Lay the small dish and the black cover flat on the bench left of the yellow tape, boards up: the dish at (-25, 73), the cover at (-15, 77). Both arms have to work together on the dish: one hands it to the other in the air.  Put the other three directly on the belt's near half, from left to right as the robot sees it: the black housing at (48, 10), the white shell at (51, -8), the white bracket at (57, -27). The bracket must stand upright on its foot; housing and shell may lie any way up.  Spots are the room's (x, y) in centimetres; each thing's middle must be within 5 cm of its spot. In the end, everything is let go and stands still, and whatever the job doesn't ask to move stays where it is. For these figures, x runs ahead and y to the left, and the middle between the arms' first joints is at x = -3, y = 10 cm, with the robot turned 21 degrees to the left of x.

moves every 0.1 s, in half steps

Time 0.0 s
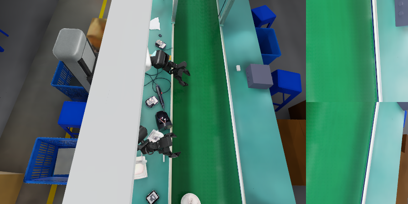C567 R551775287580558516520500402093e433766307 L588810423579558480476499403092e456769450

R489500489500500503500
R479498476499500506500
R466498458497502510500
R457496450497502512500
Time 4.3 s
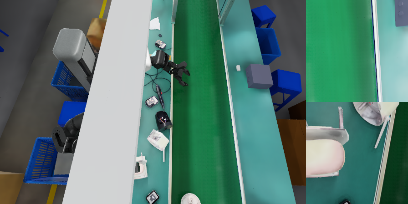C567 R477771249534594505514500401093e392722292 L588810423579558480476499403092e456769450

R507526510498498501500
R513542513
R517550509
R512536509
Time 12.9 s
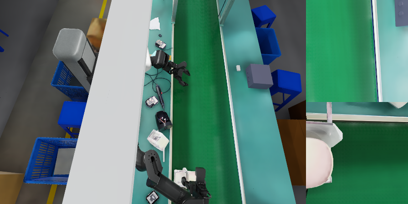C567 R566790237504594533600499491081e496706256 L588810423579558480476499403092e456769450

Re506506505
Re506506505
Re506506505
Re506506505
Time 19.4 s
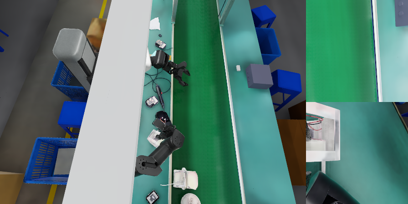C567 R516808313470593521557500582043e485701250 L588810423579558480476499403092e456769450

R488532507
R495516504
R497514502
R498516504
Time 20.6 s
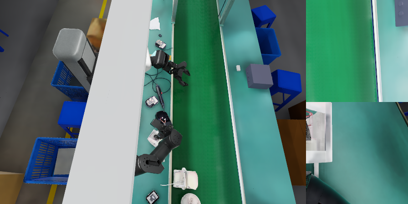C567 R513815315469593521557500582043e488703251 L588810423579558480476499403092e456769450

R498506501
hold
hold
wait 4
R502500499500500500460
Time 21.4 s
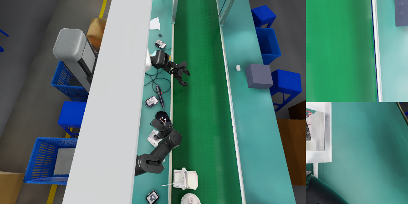C567 R513816315469593521557500582038e488703251 L588810423579558480476499403092e456769450

R502500499500500500460
R500500500500500500469
R500498500500500500486
R500498500500500500486
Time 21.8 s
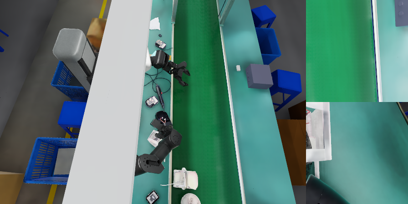C567 R513816315469593521557500582015e488703251 L588810423579558480476499403092e456769450

R501500502500500500486
R500474500
R502448499497500500490
R510434490485506494490
R514430482476512491490
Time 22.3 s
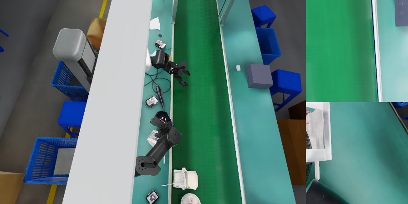C567 R513807312471595514560506580015e483700249 L588810423579558480476499403092e456769450

R513446480473512491490
R515464476470512490490
R513474475467512493490
R516476475466512496490
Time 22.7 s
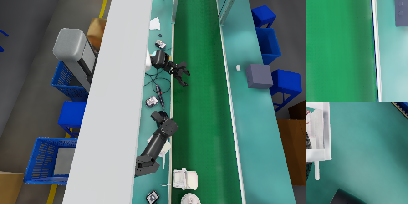C567 R515800306476597494569521569015e483698249 L588810423579558480476499403092e456769450

R521478474468514497490
R525480471469516496490
R534480466472518499490
R543482464474522502490
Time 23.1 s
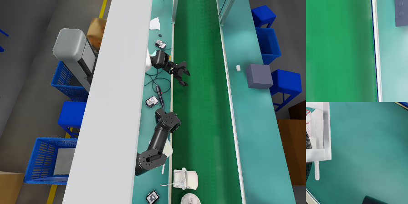C567 R521796299474593476577535553015e492696253 L588810423579558480476499403092e456769450

R556486465481526502490
R561488468488528501490e537480522
R567492472497530500490e525482516
R572496473504530495490
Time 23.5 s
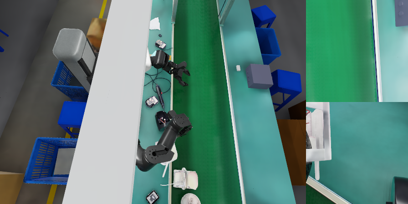C567 R533795292468592476586539534015e499694257 L588810423579558480476499403092e456769450

R571500478510532493490
R569504482514532492490
R567506486518532491490
R569508488520530490490
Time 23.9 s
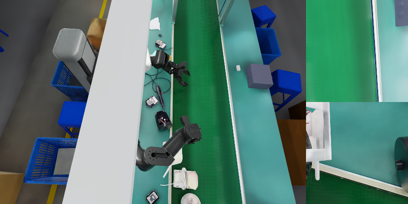C567 R546796289470595494593531518015e499696257 L588810423579558480476499403092e456769450

R567508489522528486490
R564510491522528483490
R562510493522526483490
R562510495522524483490
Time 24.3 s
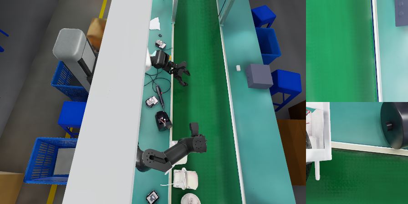C567 R558798289480597512598519506015e497698256 L588810423579558480476499403092e456769450

R561512494524522482490
R559514495525520481490
R552526493523518480490
R545538493519516483490
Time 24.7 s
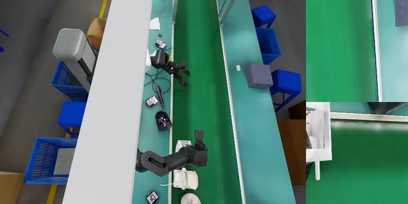C567 R572802288499594533600503493015e495703255 L588810423579558480476499403092e456769450

R523528497511510491490
R510530497503504498490
R511530504504502495490
R507534502
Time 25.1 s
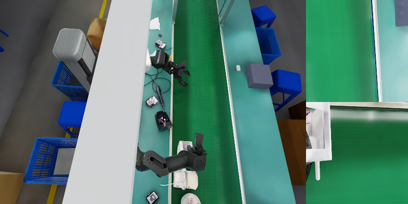C567 R574809288504593536599500489015e496706256 L588810423579558480476499403092e456769450

R503518500
R504514502
R503516500
R501518502
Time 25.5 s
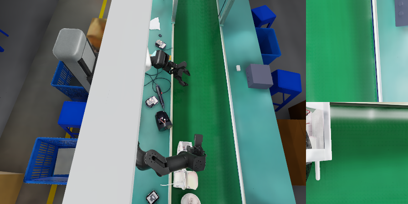C567 R575812288504593536599500489015e497708257 L588810423579558480476499403092e456769450

R501512502
R501508502
R501508502
R501510502
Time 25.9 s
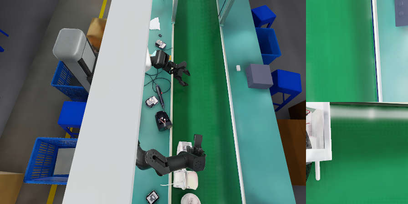C567 R575814288504593536599500489015e498709258 L588810423579558480476499403092e456769450

R500508500
R500506500
R503508500
R501506502
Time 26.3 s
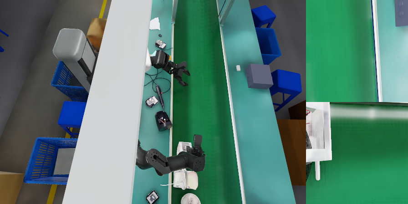C567 R575816287504593536599500489015e498710258 L588810423579558480476499403092e456769450

hold
hold
hold
R501498502502500499524
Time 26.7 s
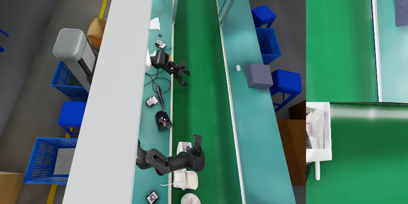C567 R575816287504593536599500489015e498710258 L588810423579558480476499403092e456769450

R501498502502500499524
R500498500500500500520
R500500500500500500508
R500476490
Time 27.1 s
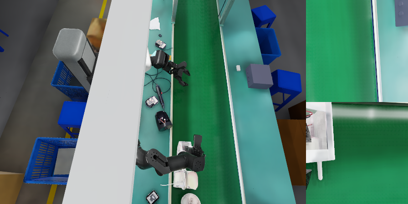C567 R575816288504593537599500489038e498710258 L588810423579558480476499403092e456769450

R500450480
R501418482500498500500
R498400491500494500500
R502428526500490497500
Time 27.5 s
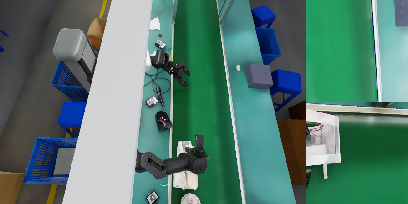C567 R573801285502593537600501491038e494704254 L588810423579558480476499403092e456769450

R503466556502488499500
R493494573501486502500
R492504572498486501500
R487508573498486501500
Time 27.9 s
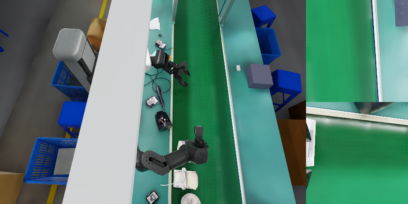C567 R573799297499593537600501499038e496703255 L588810423579558480476499403092e456769450

R482508572501486502500
R478510567501486502500
R474512565500486503500
R467512566500486503500
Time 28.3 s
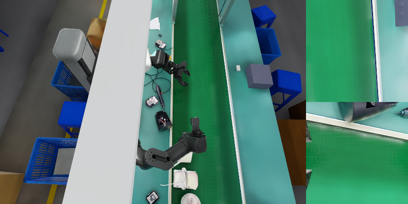C567 R568801313494593537600502510038e500703258 L588810423579558480476499403092e456769450

R463512564498486501500
R458512560498486501500
R455512560500486503500
R454512555500486503500
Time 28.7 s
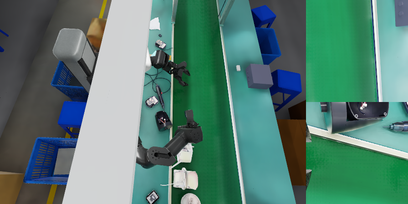C567 R560803325490593536598504519038e502704259 L588810423579558480476499403092e456769450

R451512555500486503500
R449510552500486503500
R448510550501486502500
R467508530500492500500
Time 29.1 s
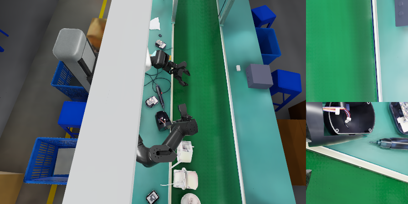C567 R551805335486593535596504528038e503705261 L588810423579558480476499403092e456769450

R468508524498494501500
R467508526498492501500
R462506529501490502500
R478506514
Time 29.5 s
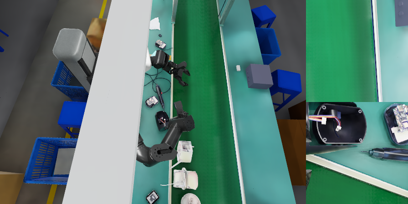C567 R545806339484593534595505532038e504705261 L588810423579558480476499403092e456769450

R481504512498496501500e506494505
R481504512e509494506
R481502515500496500500
R486504511
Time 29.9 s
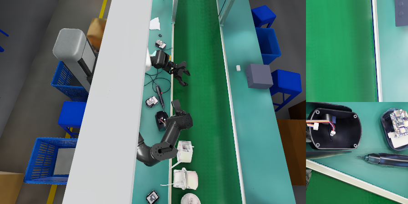C567 R542806342483593533594505534038e505705262 L588810423579558480476499403092e456769450

R489502509500496500500
R488502507
R489502506
R489504506498498501500
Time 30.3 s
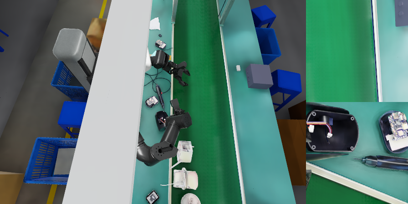C567 R540807343482593533593505535038e505705262 L588810423579558480476499403092e456769450

R489504506
R489502506
R494502502
R496502501
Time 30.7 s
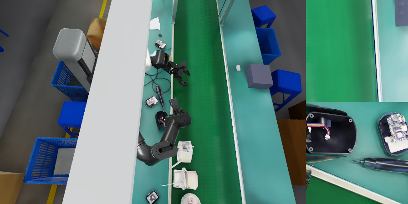C567 R539807344482593532593506536038e506705263 L588810423579558480476499403092e456769450

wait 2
R497516502501500502508
R498528507501502502508
R493544510498502501506
R489554516
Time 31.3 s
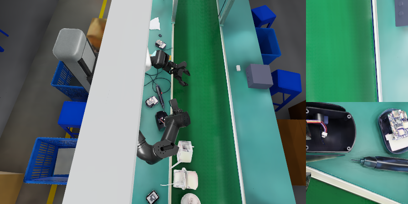C567 R538812346482593533594506535045e507707264 L588810423579558480476499403092e456769450

R486560518
R486556518
R489538511
R492530509
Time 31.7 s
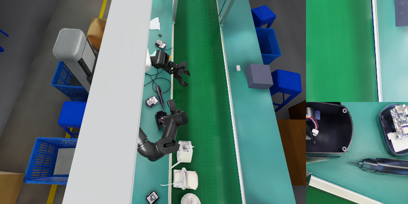C567 R536823349482593532593506535046e510713269 L588810423579558480476499403092e456769450

R496530508
R493528510
R495516504
R496514505
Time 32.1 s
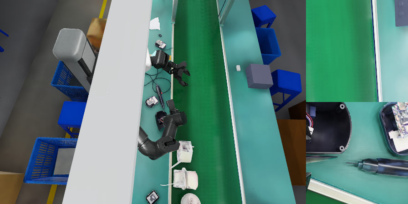C567 R535827351481593532593507535046e510716270 L588810423579558480476499403092e456769450

R498516504
R496514505
R497510502
R498508504
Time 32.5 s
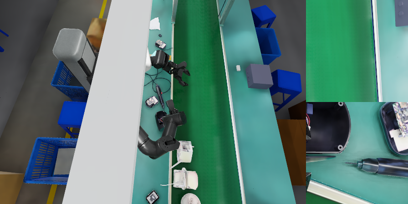C567 R534829352481593532593506535046e511717272 L588810423579558480476499403092e456769450

R500510503
R500510503
R498510501
R497508502
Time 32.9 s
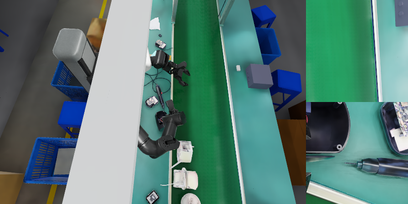C567 R534831352481593532593507535046e511718272 L588810423579558480476499403092e456769450

R498506501
hold
hold
hold
hold
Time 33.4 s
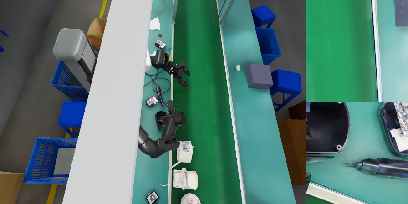C567 R534832352481593532593507535046e511719272 L588810423579558480476499403092e456769450

R500500500500500500460
R500500500500500500460
R500500500500500500465
R500500500501500502483
